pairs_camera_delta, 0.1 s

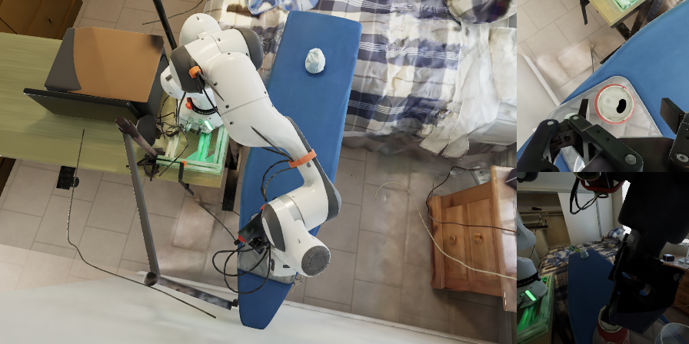R 15 170 959, -30 -5 95, 72 -67 19, 81. Camera 1140, 0 -27 -96

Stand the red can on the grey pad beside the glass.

done
